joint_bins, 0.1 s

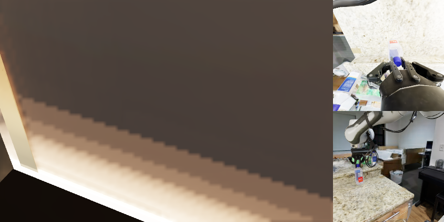R joints 24 27 -3 -91 -4 130 25, 694 248 196, 23 -1 -97, 0 100 -1, 31. Camera 129 945 849, 31 -68 -66, -91 -41 0

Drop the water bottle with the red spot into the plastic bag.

124 124 128 121 129 131 124 1
